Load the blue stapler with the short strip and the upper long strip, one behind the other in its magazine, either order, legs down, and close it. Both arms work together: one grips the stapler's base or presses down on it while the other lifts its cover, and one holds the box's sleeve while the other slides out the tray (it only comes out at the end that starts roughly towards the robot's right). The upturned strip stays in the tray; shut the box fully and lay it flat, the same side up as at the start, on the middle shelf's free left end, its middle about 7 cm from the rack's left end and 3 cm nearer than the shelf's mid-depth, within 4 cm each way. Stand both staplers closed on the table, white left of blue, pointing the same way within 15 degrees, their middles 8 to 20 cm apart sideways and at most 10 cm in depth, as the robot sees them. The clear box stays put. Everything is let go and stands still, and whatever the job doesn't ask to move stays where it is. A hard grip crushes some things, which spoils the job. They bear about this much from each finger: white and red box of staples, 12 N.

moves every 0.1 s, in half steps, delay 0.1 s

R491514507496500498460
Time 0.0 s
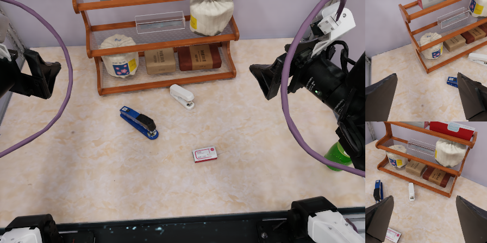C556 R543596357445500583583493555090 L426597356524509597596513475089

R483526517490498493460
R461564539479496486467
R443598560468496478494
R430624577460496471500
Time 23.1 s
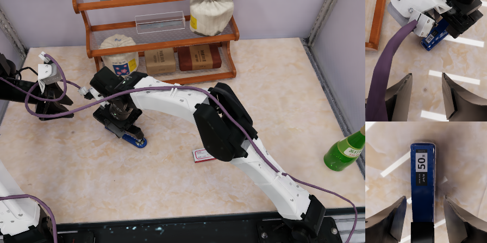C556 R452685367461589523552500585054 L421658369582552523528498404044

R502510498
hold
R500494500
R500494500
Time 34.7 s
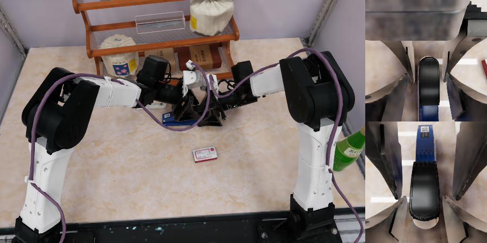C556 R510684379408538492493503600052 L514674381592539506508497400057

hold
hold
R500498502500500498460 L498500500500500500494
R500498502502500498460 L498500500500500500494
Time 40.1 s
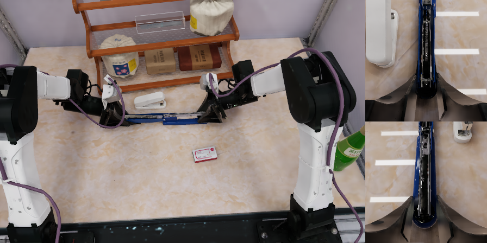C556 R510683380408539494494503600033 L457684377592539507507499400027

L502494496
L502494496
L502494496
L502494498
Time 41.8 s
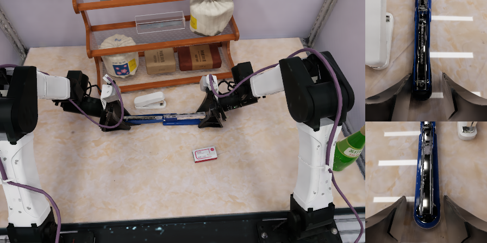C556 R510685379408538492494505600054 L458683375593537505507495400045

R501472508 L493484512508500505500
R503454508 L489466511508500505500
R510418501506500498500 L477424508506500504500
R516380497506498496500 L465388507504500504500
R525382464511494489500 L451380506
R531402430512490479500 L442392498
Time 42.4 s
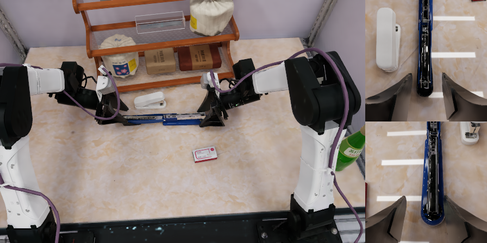C556 R511674377408539491492504600054 L455668378593537507507500400045

R541446379508486467500 L445446484494500504500
R552486341501484456500 L450490476490500503500
R548518341497484454500 L468514476490502501500
R542528365499484458500 L481516485492502501500
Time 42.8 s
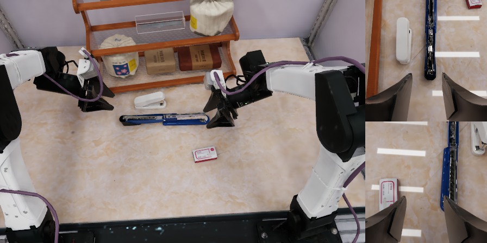C556 R516666359415551487485500599054 L447660377592537508509500400045

R534540420500490468500 L490516493494504502500
R525550458500496478500 L494516498
R517540483501498486500 L494516502
R513528491501500490500 L494520502
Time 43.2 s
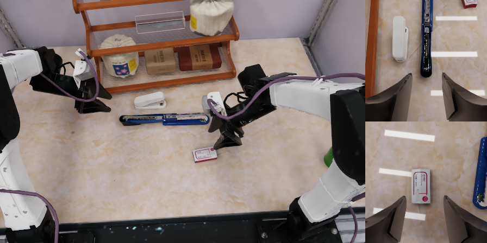C556 R520670349421560483481503598054 L447659375593537507508500400045

R506516498503500492500 L494520502
R506512498502500494500 L494516500
R506512496500500494500 L496508500
R506512494498500494500 L496502502
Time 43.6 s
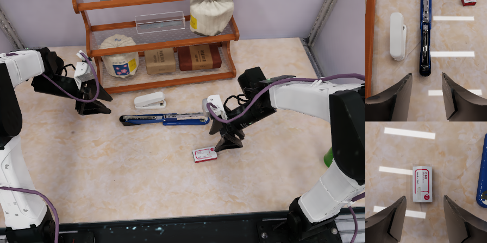C556 R520671349422560484481502598054 L447662375593537506507497400045

R504510494
R502506496
R502506496
hold
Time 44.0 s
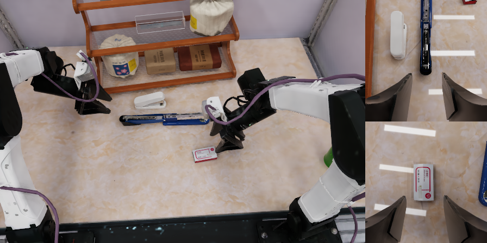C556 R520672348423562484481502598054 L446662376592538506507498400045

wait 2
R496518498500498500500
R494536496
R486560495
R478572498
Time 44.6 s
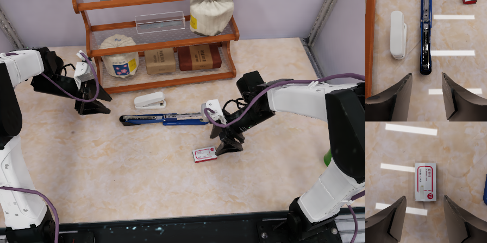C556 R520676346424563482480504598054 L446662376592538506507498400045

R477556506
R483536515506502502500
R491520515
R495514510
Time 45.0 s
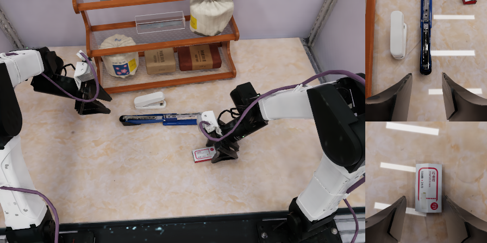C556 R518684346424563481478503598054 L446662376592538506507498400045

R495504510
R495500508
R496500506
R498500504
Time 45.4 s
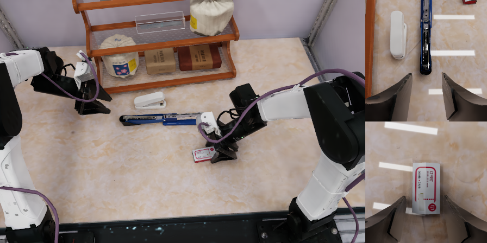C556 R518685347424563482479502598054 L446662376592538506507498400045

hold
hold
hold
hold
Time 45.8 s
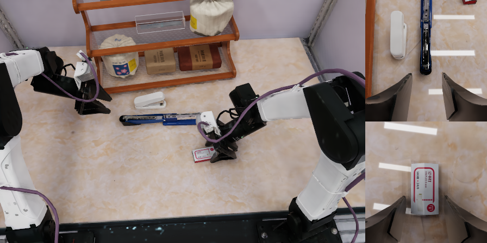C556 R518685347424563483480502598054 L446662376592538506507498400045

R500500500500500500495
R500500500500500500495
R500500500500500500494
R500500500500500500494
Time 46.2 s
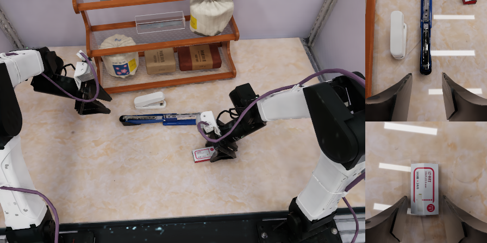C556 R518685347424563483480502598049 L446662376592538506507498400045

R500500500500500500495
R500500500500500500494
R500500500500500500494
R500500500500500500494
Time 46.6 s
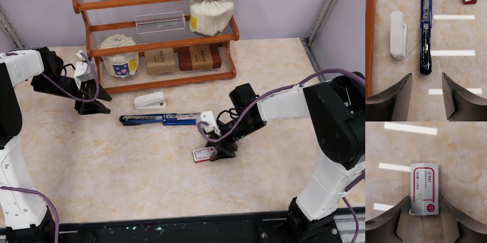C556 R518685347424563483480502598041 L446662376592538506507498400045

R500500500500500500494
R500500500500500500494
R500500500500500500495
hold
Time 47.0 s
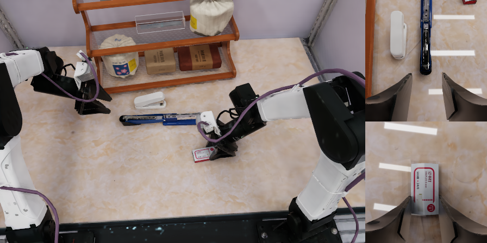C556 R518685347424563483480502598038 L446662376592538506507498400045

hold
R500486500500500500507 L504500494492498499500
R500472500 L509500491484496497500
R488442501 L518498477462490493500
R476412504502502502500 L529496466443484488500
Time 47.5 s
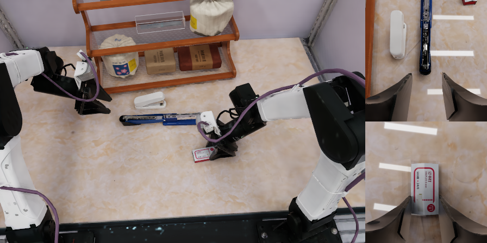C556 R518685346424563482480504598038 L446662375592538506509494401045

R439402514504506502500 L540496453423480482500
R408404523508512505500 L548494443411478477500
R384424526506518502500 L556488442406476473500
R370436528504524502500 L560484442402476473500
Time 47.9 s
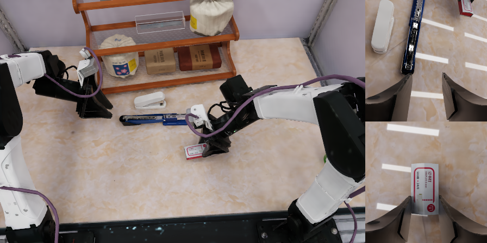C556 R507675344425563481480505598038 L450663369594534503518459411045

R381440539506526504500 L558482444402476473500
R394446548508526505500 L556476448404476471500
R430468547506524504500 L556472450406474471500
R457486541506518504500 L556466452408474471500
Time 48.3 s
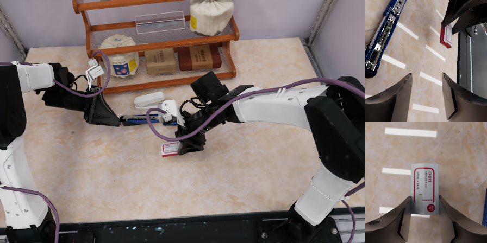C556 R492671345425565487487505599038 L456665360597526501522420445045

R473486534508514507500 L553458458414474472500
R480482533510508507500 L553450468420476472500
R482478527510504507500 L561466482432480475500
R484478523510502507500 L571484487440484475500
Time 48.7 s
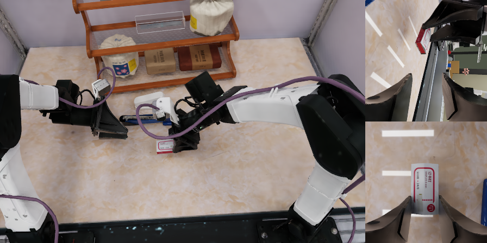C556 R491672347425565490492506599038 L462665352598519506520403485045

R484478521510502507500 L573494495459490479500
R484478521510502507500 L570494501475494482500
R485478519510502507500 L556488504487496485500
R487480515508500507500 L542488505495498490500
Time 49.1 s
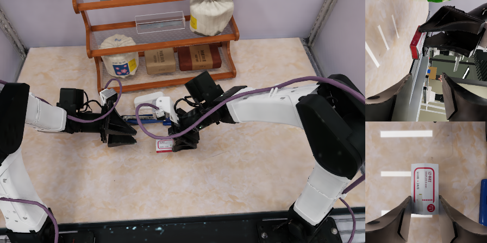C556 R491672348424565492493505600038 L469667351599514508514401504045

R489482513506500504500 L528484506500498494500
R493486508 L515480511508498497500
R498494504 L509484509510498499500
R502500498 L510490505508500501500
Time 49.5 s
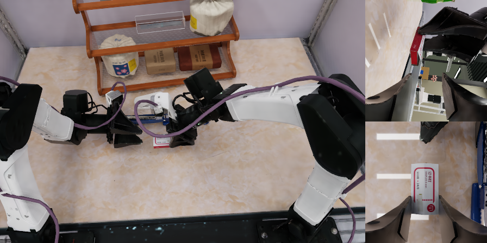C556 R489670350423563493493502600038 L471665352599511508511401506045

R504502496 L508494501506500500500
R502502496 L508496501
R502502496 L506496500
R504502496 L504498500
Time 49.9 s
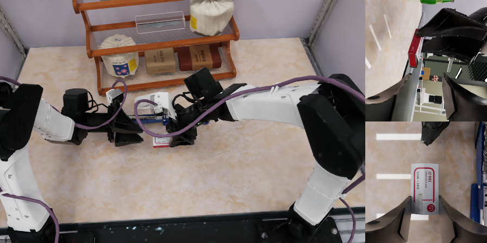C556 R489670350423563493493502600038 L472665352599511508511401505045

R502502496
R502502496
R504502496
R502502498
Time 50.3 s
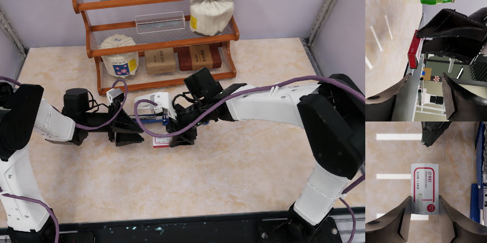C556 R489670350423563493493502600038 L472665352599511508511401504045

R502502498
R502502496
R502502498
R504502498
R502502498
R502502498
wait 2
L508500497
L517502493
L525502494500498500500
L530502498
L526502506
L521504510
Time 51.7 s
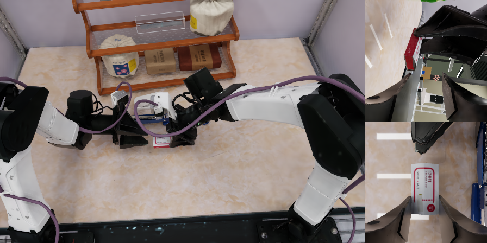C556 R489670350423563493493502600038 L477664350599511507511401503045

L511508511
L505510510
L501514508
L502516506
